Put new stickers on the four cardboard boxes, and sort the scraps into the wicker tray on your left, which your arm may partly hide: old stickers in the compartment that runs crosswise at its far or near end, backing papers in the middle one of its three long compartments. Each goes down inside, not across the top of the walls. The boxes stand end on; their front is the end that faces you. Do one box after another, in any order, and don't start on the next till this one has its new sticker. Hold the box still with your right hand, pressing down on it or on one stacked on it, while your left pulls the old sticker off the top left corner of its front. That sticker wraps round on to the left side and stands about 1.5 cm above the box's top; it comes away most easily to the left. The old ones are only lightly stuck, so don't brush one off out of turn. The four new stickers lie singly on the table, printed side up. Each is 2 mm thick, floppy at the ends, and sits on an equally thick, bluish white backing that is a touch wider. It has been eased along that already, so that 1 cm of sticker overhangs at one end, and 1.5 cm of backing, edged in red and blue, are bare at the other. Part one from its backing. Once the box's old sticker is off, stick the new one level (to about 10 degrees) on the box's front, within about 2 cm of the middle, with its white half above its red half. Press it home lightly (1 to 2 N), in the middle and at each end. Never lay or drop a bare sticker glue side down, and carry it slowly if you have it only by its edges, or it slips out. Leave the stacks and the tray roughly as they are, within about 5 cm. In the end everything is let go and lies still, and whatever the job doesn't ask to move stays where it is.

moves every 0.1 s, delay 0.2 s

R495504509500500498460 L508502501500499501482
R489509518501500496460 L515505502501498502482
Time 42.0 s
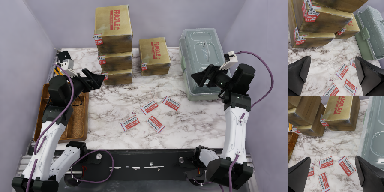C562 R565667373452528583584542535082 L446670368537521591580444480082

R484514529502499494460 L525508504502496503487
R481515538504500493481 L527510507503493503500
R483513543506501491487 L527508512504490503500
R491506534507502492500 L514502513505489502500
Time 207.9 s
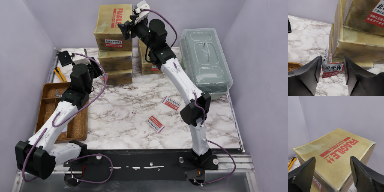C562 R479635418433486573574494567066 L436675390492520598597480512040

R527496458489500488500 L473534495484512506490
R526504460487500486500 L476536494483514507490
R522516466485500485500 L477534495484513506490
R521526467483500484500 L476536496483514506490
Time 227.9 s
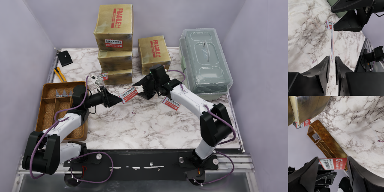C562 R493708374444571543547570446052 L471705358587516546542429444000

L499500500
L498501499
L496502499
L493503498
L490504495
L487506493
L479509488
L474512483
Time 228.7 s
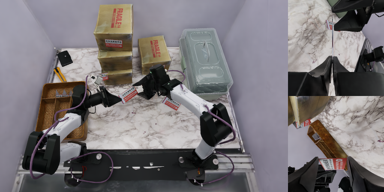C562 R493708374443570543547570446052 L469705359587516547542429444000

R500500500 L469515478
R500499500501501500500 L468517475498503502500
R497492505505505502500 L467513473496500505500
R494484510510509503500 L466509471494497507500
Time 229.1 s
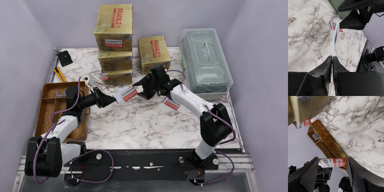C562 R493708374443570543547570446052 L460705358585514550544430444000

R491477517515515505500 L465503470493494509500
R489471519518518506500 L464497472491492511500
R490469520520521508500 L464499473489490511500
R492467523521523509500 L465503471487490511500
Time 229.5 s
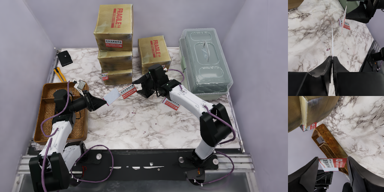C562 R490705378446566553542575449052 L447702354577521560557435449000

R494469525522525510500 L465509470485489510500
R495470526523525510500 L465509470486488510500
R495475526523525510500 L466509471487488511500
R496480527523525510500 L467509471488488511500
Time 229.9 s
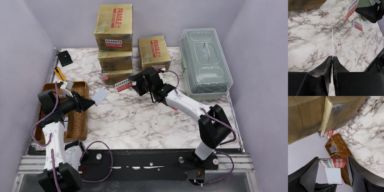C562 R486699383454551573530586459052 L434698350564534569572441463000

R496489527522526510500 L468510472488488511500
R497497526521526509500 L467510474489487511500
R498500524520526509500 L467512475489487511500
R499498523521525510500 L467512476490487511500
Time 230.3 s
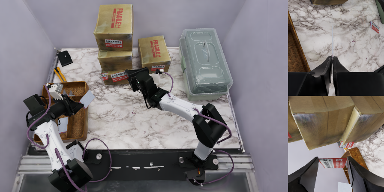C562 R482694390467531589518595474052 L421698345545547576584450481000

R500497522522524510500 L467512477490487510500
R500495521523524510500 L467513478491487510500
R501491520519519509500 L467514479491488510500
R502483517516515509500 L469514481492489510500
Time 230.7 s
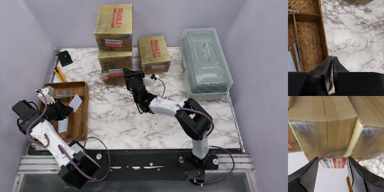C562 R479700396484514598510599488052 L409700340525557579592461500000

R505478511511510508500 L478512485493492507500
R506478508508507507500 L482511487495493506500
R505487507505504504500 L484510490496494505500
R503495507503503502500 L484510491497494505500
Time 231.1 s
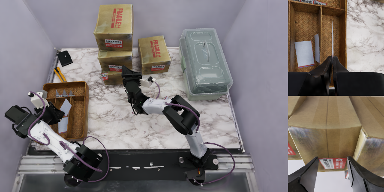C562 R478698400494502600504600499052 L400702336510563577595470513000

R501501506 L487510492497495504500
R501503505 L490510493497496503500
R503502504 L494510493497497501500
R503500505 L496511493498498501500
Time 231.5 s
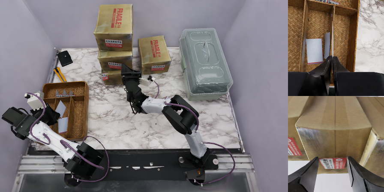C562 R477697401495500600503600500052 L395703335501565576595476520000

R504500506 L496512493498497500500
R504500507 L496513493498497500500
R504502507 L497513493498497500500
R504503506 L499512494
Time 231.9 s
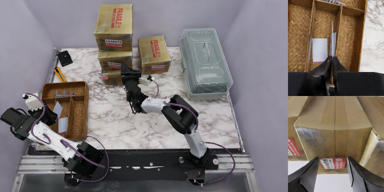C562 R477696402495499600502600501052 L392703334496566575595480523000

R503502504 L502511495
R503502503 L504511495498500497500
R503502503 L505511495498500497500
R503502503 L505511495498500497500
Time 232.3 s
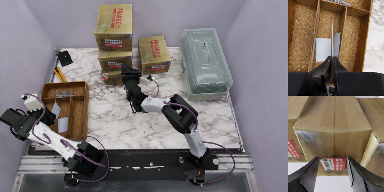C562 R477696403495499600502600501052 L390704334493566575595482525000

R502501503 L506510495499500497500
R502500502 L505509496499500497500
L504506497
L504502499
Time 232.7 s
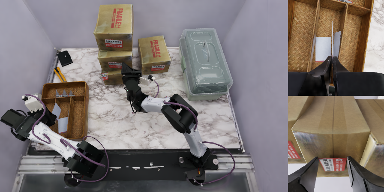C562 R478697403496499600503600501052 L391706333494567574595480526000

L504501500
L504500500
L503500500
L502500501
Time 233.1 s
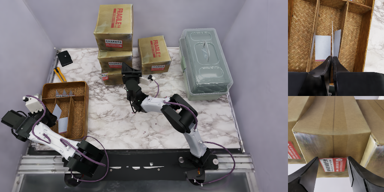C562 R478697403496499600502600501052 L391707333494567574595480526000

hold
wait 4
L500506501
L500513500
R500500500 L498527500500500501500
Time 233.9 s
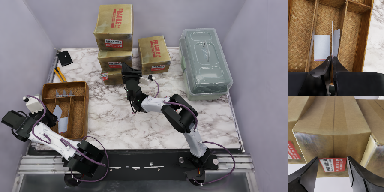C562 R478697403496499600502600501052 L392707332495567574594479525000

L495534500501500503500
R500500501 L492533501502500505500
L489527502502500507500
L487513504503500508520
